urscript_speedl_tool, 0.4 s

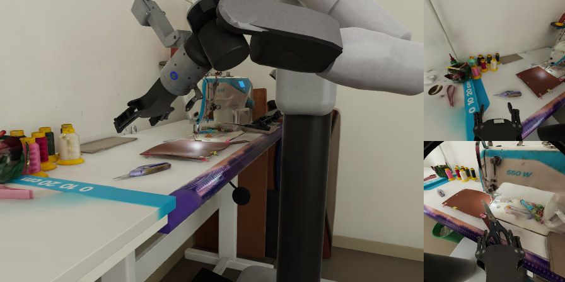R 157 169 1208, -88 48 -4, -4 2 100, 62. L -142 90 663, -57 58 58, 70 -3 72, 70. Camera 224, 0 19 98, 100 0 0

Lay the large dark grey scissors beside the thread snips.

speedl(in_tool([0.144, -0.254, 0.248, 0.62, 0.34, -0.26]), a=5) # right
rq_move(180) # right
speedl(in_tool([0.000, 0.000, 0.000, 0.00, 0.00, 0.00]), a=5) # left
rq_move(0) # left
